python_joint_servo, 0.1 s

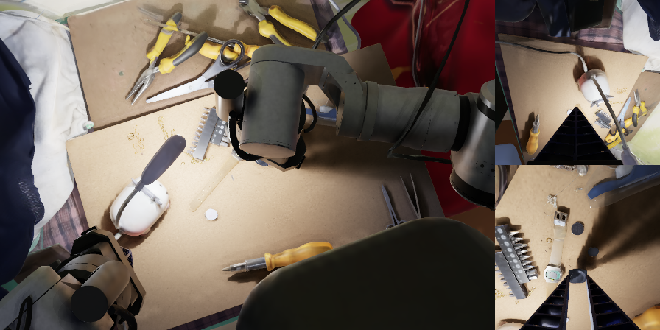R joints -49 -25 55 -89 -48 89 21, 311 -54 28, 0 0 -100, -75 -67 0, 24. L joints -14 63 -37 -146 39 85 -77, 232 185 121, 23 -9 -97, 96 16 22, 0. Camera 160 29 1033, 14 -5 -99, -35 -94 0
right.servo_j([-0.862, -0.440, 0.955, -1.558, -0.842, 1.550, 0.363])
right.gripper.move(0.024)
left.servo_j([-0.239, 1.099, -0.641, -2.555, 0.673, 1.478, -1.341])
left.gripper.move(0.000)

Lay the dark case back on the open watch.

right.servo_j([-0.899, -0.388, 0.940, -1.476, -0.840, 1.548, 0.388])
right.gripper.move(0.018)
